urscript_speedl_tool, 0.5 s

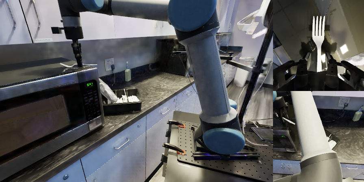R -280 131 651, 1 100 -1, -35 1 94, 33. Camera 493, -1 41 91, 100 2 0

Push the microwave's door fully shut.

speedl(in_tool([-0.002, 0.000, -0.002, 0.00, 0.00, -0.02]), a=5)
rq_move(255)
